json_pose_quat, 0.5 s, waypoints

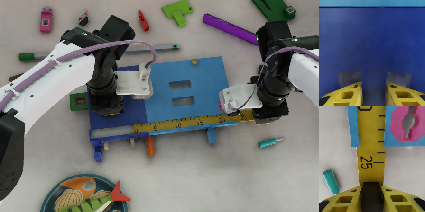R 344 -259 55, 0 1 -100, 99 14 0, 17. L 378 69 41, 5 -10 -99, -99 -13 -4, 21. Camera 3 2 859, 40 -5 -91, -3 -100 4
{"right": {"position": [0.344, -0.259, 0.055], "rotation": [0.006, -0.656, -0.754, -0.004], "gripper": 0.017}, "left": {"position": [0.378, 0.069, 0.041], "rotation": [0.020, 0.749, -0.660, 0.052], "gripper": 0.021}}

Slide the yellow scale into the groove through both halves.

{"right": {"position": [0.342, -0.235, 0.055], "rotation": [0.004, -0.657, -0.754, -0.006], "gripper": 0.015}, "left": {"gripper": 0.000}}
